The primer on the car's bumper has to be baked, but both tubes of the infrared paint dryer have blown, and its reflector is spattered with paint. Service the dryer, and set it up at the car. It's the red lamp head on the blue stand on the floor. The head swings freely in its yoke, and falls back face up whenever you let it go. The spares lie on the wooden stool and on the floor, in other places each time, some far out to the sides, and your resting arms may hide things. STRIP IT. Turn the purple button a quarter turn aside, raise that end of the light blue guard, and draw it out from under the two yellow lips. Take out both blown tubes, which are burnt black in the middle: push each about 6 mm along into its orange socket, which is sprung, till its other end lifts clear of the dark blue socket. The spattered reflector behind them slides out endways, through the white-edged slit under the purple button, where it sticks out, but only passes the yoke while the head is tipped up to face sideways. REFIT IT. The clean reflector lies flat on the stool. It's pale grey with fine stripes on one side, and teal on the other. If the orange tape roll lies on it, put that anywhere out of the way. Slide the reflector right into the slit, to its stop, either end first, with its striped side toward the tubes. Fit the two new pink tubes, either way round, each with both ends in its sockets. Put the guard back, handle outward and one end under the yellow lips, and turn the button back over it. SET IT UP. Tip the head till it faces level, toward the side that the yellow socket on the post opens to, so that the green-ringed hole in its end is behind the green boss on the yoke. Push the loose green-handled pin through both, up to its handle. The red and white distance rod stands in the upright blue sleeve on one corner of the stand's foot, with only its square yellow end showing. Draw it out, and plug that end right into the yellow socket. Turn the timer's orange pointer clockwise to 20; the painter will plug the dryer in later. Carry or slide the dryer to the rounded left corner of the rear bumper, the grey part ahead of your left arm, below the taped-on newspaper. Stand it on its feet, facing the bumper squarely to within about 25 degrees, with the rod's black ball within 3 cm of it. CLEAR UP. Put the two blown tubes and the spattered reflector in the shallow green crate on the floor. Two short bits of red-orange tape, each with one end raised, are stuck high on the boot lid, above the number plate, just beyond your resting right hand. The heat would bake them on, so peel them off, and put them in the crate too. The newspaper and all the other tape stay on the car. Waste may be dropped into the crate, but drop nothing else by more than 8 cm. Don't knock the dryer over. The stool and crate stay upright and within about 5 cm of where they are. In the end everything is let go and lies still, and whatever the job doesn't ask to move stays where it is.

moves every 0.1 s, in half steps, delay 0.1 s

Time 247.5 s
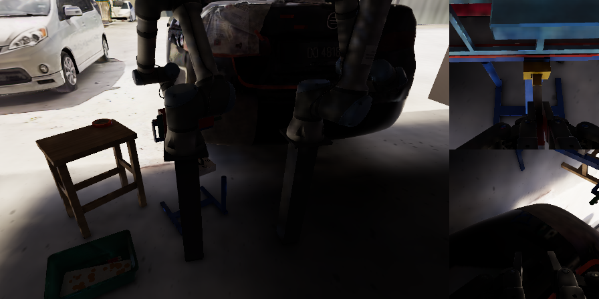C530 R623615545431559542429435474027 L445653560532581452417500444010

L504498498
L504498498
L504498496
L504498496
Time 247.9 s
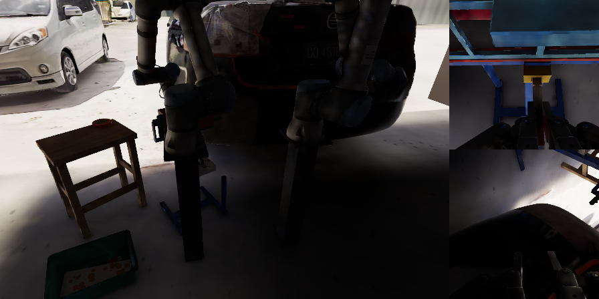C530 R623615545431559542429435474027 L445653559532581452417500444010

L504498496
L504498496
L504498496
L504498498
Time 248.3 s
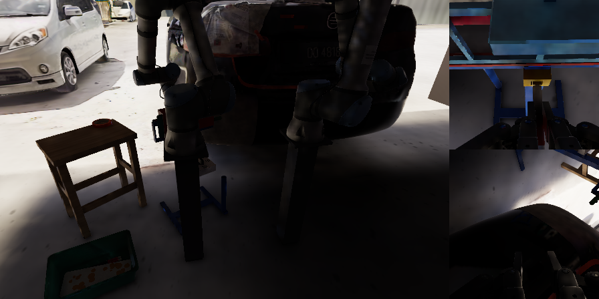C530 R623615545431559542429435474027 L446653558532581452417500444010

L502498498
L504498498
L504498496
L504498496
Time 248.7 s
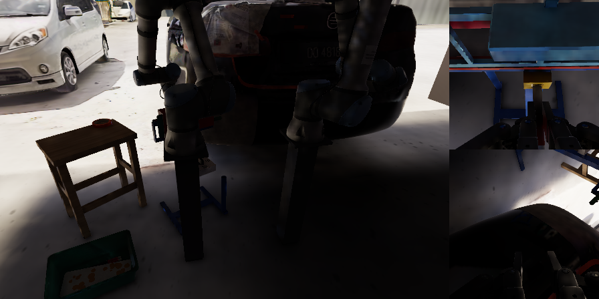C530 R623615545431559542429435474027 L446653557532582452417500444010

L504498496
L504498496
L502498498
L502500498
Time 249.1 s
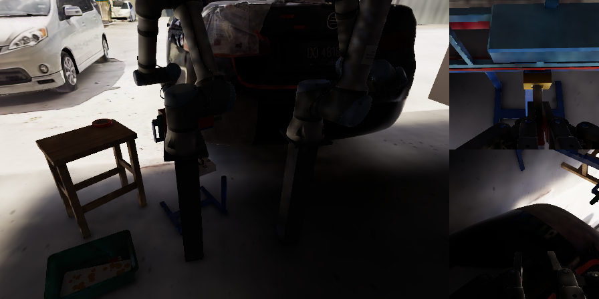C530 R623615545431559542429435474027 L447653557532582452417500444010

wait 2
L502500498500500502521
L502500498500500502521
L502500498500500500521
L498498502502500500511
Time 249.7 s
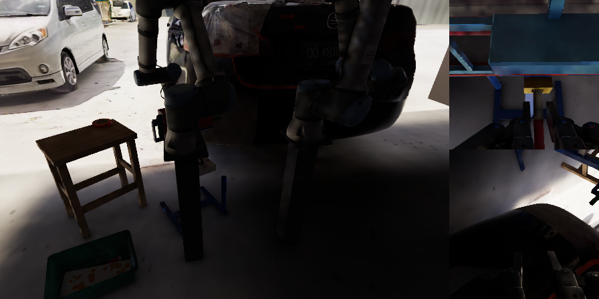C530 R623615545431559542429435474027 L447653556532582452417499444030

hold
hold
hold
hold
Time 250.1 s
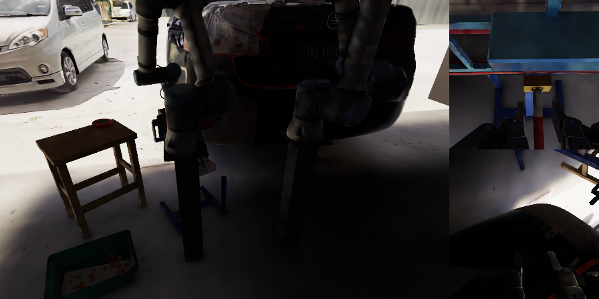C530 R623615545431559542429435474027 L447653557532582453417500444030

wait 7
L491482513
L476446537
L467430548
L478452533
L493486509
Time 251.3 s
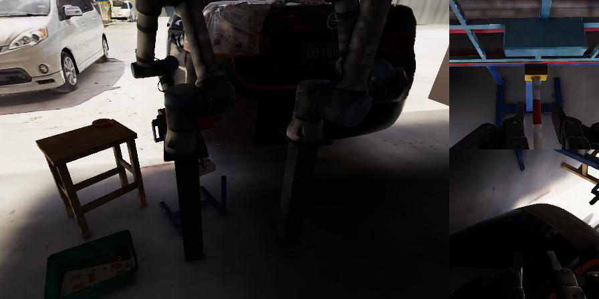C530 R623615545431559542429435474027 L443643563532582453417500444030

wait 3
L498496500500498502500
L496484500501492508500
L492468501502480516500
L490452501503470524500
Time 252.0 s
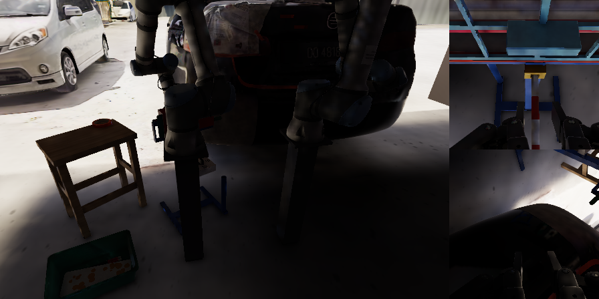C530 R623615545431559542429435474027 L442641563530584455420497440030

L488440501503462530500
L488430501506456534500
L488424497508450537500
L489420493510444537500
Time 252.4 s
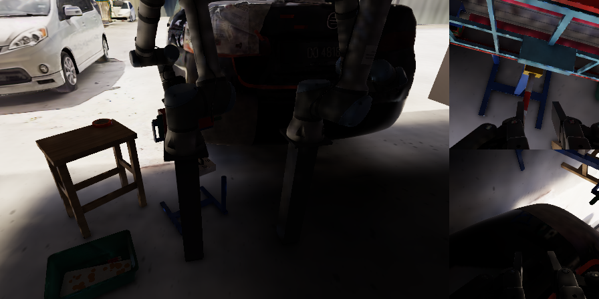C530 R623615545431559542429435474027 L440631563525590463437486424030

L491422491512442535500
L493426489514442533500
L495434489513446529500
L497440488513452525500
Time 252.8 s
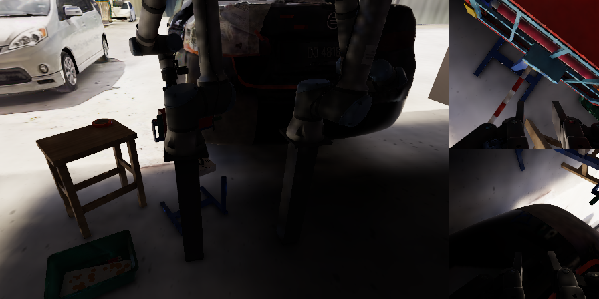C530 R623615545431559542429435474027 L439616561514597479475483405030

L497452488510458519500
L499464490510468515500
L499478494505480509500
L500490498502492504500
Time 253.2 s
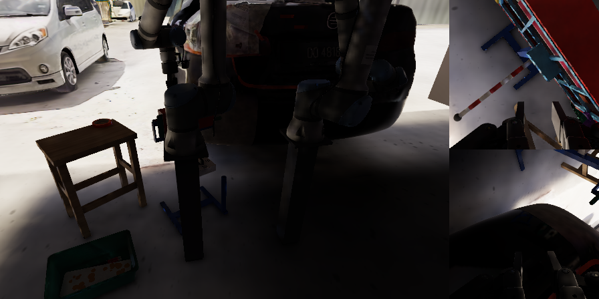C530 R623615545431559542429435474027 L438609559507599487498487401030

hold
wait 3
L504498498502496500500
L515492488502486504500
L531486474505470507500
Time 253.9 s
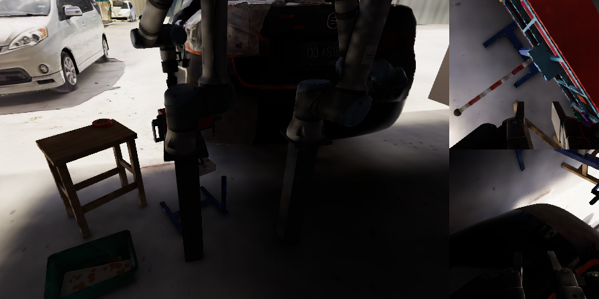C530 R623615545431559542429435474027 L439608559507599488500488401030

L544482463507458511500
L553484454512448513500
L557486451512444513500
L555490451513444511500
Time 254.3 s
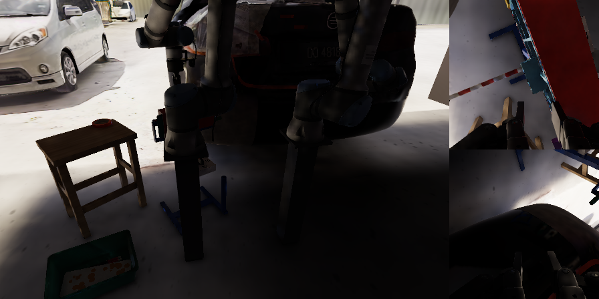C530 R623615545431559542429435474027 L446605552503600494527494404030

L547494456511450509500
L538498463511460507500
L525502477506474503500
L511502489504488502500
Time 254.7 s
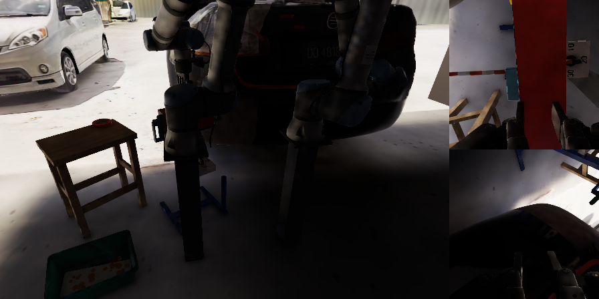C530 R623615545431559542429435474027 L455604544498600502555503417030

L502502498
hold
hold
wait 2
L502510500500500500540
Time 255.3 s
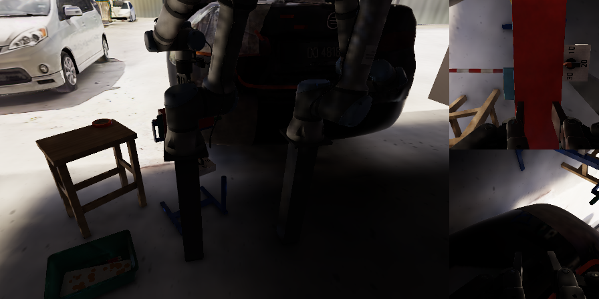C530 R623615545431559542429435474027 L455604544498600503556503417030

L500518500500500500540
L500526500500500500540
L500524500500500500540
L500524500498500500527
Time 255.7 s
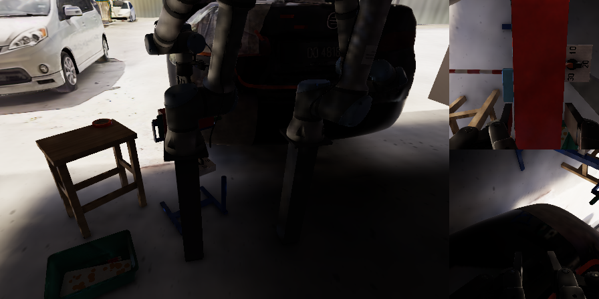C530 R623615545431559542429435474027 L455607544498600503556503417061

L500524500498500498515
L500528498
L500528498
L500528500
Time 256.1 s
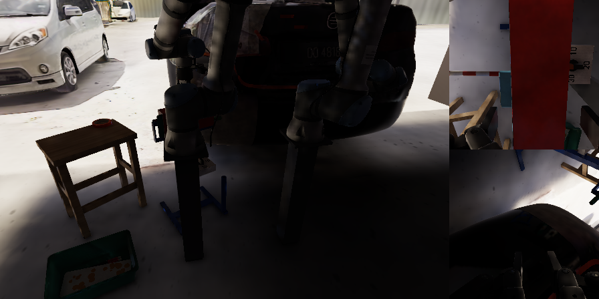C530 R623615545431559542429435474027 L455612544499600502556502417082

L500524500
L500522500
L502520500
L500518500
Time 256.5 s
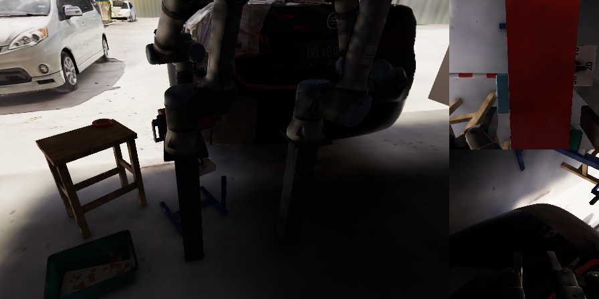C530 R623615545431559542429435474027 L455617544499600502556502417082

L502516500
L500514500
L500514500
L500512500
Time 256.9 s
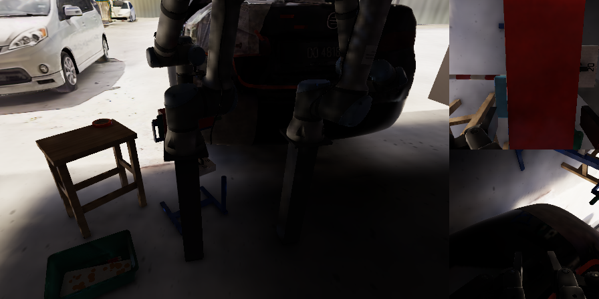C530 R623615545431559542429435474027 L455619544499600502556502417082

L500510500
L500508500
L502506498500500500460
L502502498500500500460
